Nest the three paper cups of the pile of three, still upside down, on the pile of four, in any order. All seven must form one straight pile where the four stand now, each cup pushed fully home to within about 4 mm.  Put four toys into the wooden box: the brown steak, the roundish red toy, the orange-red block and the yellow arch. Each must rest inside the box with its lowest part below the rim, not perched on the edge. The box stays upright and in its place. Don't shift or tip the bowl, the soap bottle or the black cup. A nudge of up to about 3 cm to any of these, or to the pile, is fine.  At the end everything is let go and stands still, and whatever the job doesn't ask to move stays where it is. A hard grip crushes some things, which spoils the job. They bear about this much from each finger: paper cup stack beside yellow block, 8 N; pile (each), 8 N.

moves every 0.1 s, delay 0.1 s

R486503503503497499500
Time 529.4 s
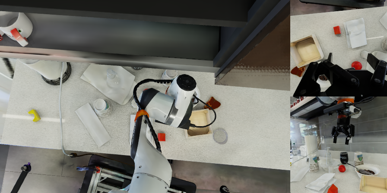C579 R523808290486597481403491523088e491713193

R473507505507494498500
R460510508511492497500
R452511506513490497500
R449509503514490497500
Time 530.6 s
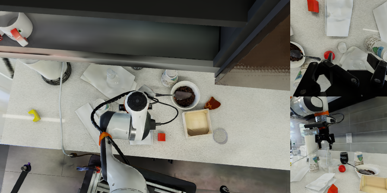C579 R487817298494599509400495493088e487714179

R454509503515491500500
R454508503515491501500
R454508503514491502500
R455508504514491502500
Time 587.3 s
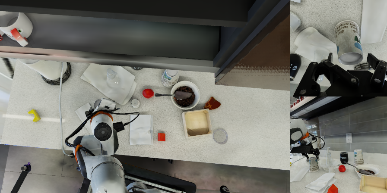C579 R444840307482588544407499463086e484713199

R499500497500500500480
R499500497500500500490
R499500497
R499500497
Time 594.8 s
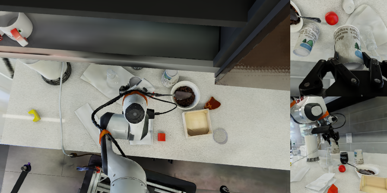C579 R491809326498587549400500497064e488713186

R540481525498508501500
R540482526498508501500
R541486527499508501500
R542489527499509501500
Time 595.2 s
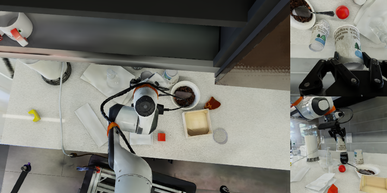C579 R504803331502587549400499506064e488713189

R542492527498509500500
R542495528498509500500
R542497528498508501500
R540498528499508501500
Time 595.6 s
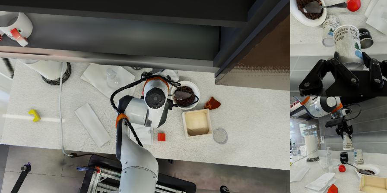C579 R517800337507587548401500516064e490713195

R531499523499506501500
R526499520499505501500
R521499518498504501500
R519498516498504500500
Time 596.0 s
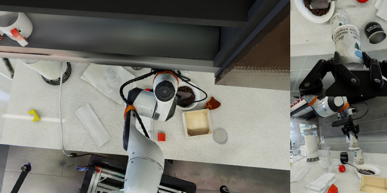C579 R527800342510587548403499522064e492713202

R517498515499503500500
R514498513
R510499510
R507502508499501501500
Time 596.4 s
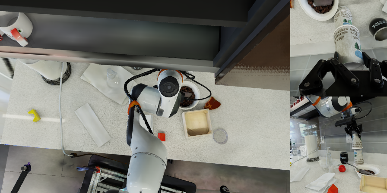C579 R532800345512587547403500526064e493714205

R505505507
R504507507
R504508507
R504507508500501500500
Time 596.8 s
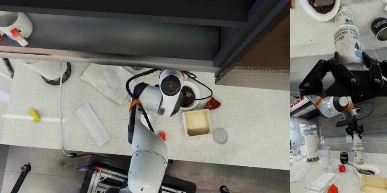C579 R534802345512588546404500527064e493714207

R503504508
R502501508
R502499508
R501498508
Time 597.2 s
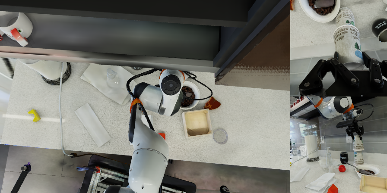C579 R534803345513588545404500528064e494714208

R501499507
R501500505
R500500503
hold
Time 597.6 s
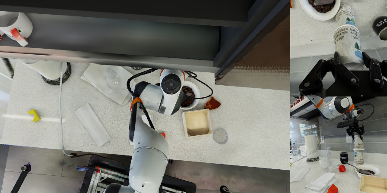C579 R535803347513588546404500528064e494714209

hold
hold
hold
hold
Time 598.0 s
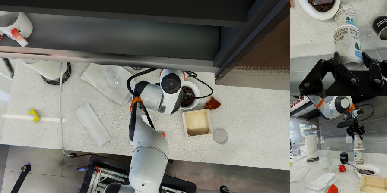C579 R534803347513588546404500528064e494714209

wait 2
R498501497
R497501496
R497504496
R497507496
R498509495
R498511496
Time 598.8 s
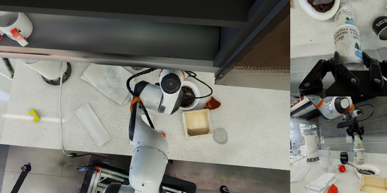C579 R534803347513588546404500527064e494714209

R499513496
R499513497
R499514497
R499512497
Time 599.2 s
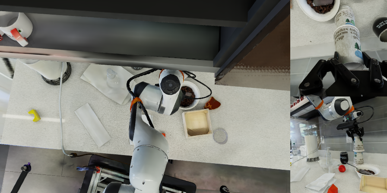C579 R534806347513588546404500527064e494715210

R499512498
R499512498
R499512498
R499512498
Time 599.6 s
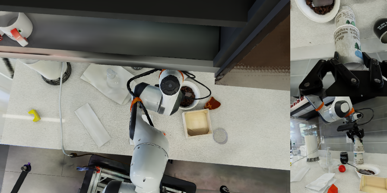C579 R534809347513588546404500527064e495715211

R499512498
R499512498
R499513498
R499512498
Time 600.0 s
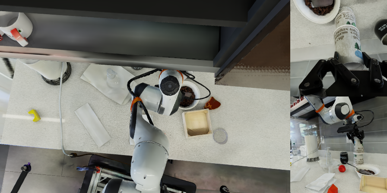C579 R534811347513588546404500527064e495715213

R498512498
R498512498
R498513498
R499512497
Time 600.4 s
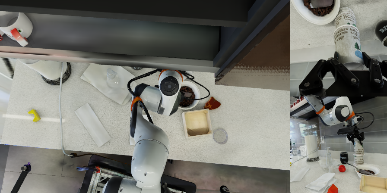C579 R534814347513588546404500527064e495716214

R499512497
R499512498
R499513498
R499512498
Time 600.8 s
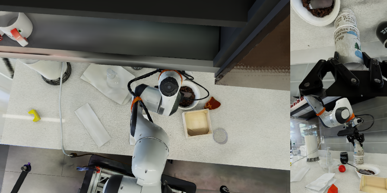C579 R534817348513588546404500527064e496716216

R499512498
R499512498
R498512498
R498512498
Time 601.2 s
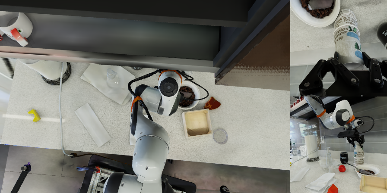C579 R534820348513588546404500527064e496717217

R498512497
R499512497
R499513497
R499512497
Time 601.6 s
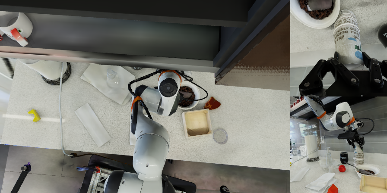C579 R534823348513588546404500527064e496717219

R499512497
R499512497
R499513497
R499512497
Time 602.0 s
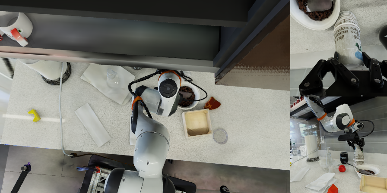C579 R534825348513588546404500527064e497718220

R499511497
R499510497
R498510497
R498510497
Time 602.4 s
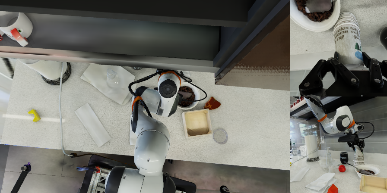C579 R534827348513588546404501527064e497718221

R498510497
R498510497
R498510497
R498509497
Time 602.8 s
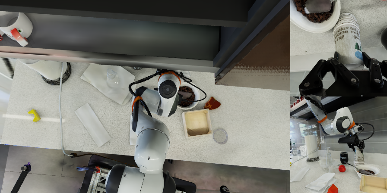C579 R534829348514588546404501527064e497719223

R498509496
R498510496
R498512495
R498514495
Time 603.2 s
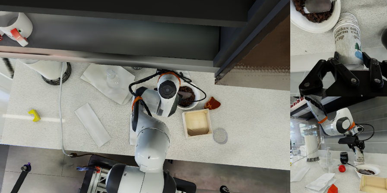C579 R534830348514587547404501527064e497719223

R498516495
R500500500500500500500
hold
hold
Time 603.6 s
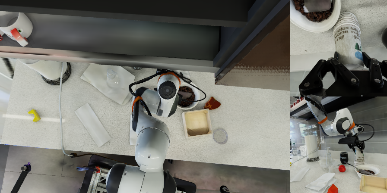C579 R534830349514587547404501527064e497719223

hold
R500500499500500500524
R500501499500500500524
R500501499500500500521
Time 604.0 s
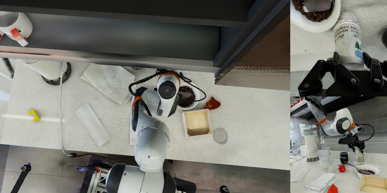C579 R534830349514587547404501527072e497719223

R500501499500500500511
hold
hold
hold
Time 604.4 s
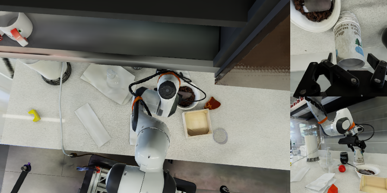C579 R534830349514587547404501527088e497719223

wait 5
R500481500
R500463500
R508452495498502501500
R515448488495503502500
R526461480493506503500
R534476474491508503500
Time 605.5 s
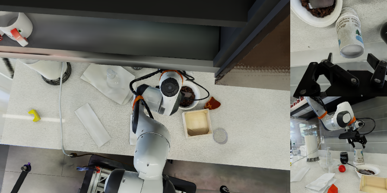C579 R537820348514588546404500529088e497717219

R539490471489509504500
R541497471489510504500
R542499472489510505500
R541498474489510505500
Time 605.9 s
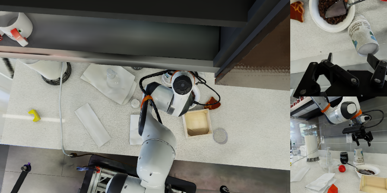C579 R550817338515593535408500538088e498716215

R539504476490510505500
R538511479490509505500
R536520482491509506500
R534526484491509506500
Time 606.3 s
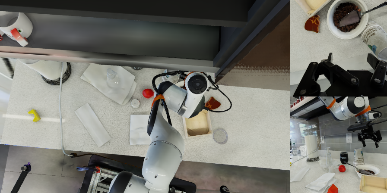C579 R561819331514596526411500546088e500716215

R533528485492509506500
R533529486492508506500
R533528486492508507500
R533527486492508507500
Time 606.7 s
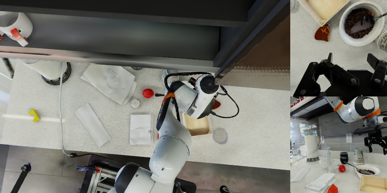C579 R571828324511598517415501553088e504719220

R534527486493507507500
R534527487493507507500
R531525488494506507500
R523518493495504506500
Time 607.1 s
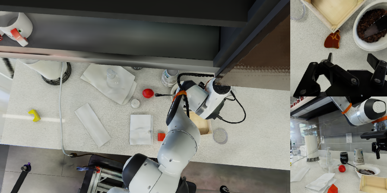C579 R582838317507599507421501562088e509723227

R520515495496503506500
R516512497497502506500
R515510497497502506500
R513509497497502505500
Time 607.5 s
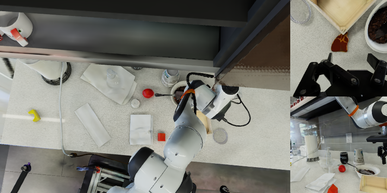C579 R587842314504600504424501565088e512725230

R511507498498501505500
R507504501499500504500
R506503501499500504500
R505503501499500504500
